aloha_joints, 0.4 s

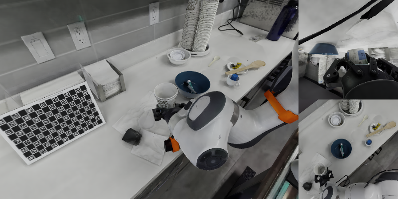R joints 36 20 8 -126 -90 122 139, 543 286 77, 78 -39 -49, 44 90 -3, 68. Camera 268 600 567, 52 -42 -74, -63 -78 0
[0.635, 0.352, 0.141, -2.202, -1.564, 2.125, 2.431, 0.78]

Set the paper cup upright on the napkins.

[0.628, 0.410, 0.135, -2.201, -1.619, 2.145, 2.522, 0.78]
